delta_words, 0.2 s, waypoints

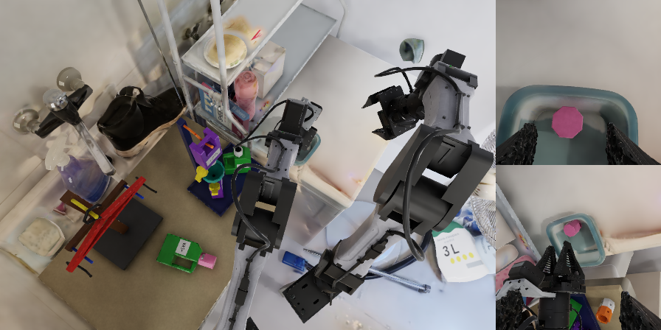R 311 696 421, -28 90 33, 39 42 -82, 65. L 170 873 490, 38 73 57, 83 0 -56, 48. Camera 987, 0 92 39, 100 0 0

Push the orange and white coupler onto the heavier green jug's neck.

R open 1 L left 17 up 8 near 37 tipnear 3 cw 4 tipleft 3 open 1
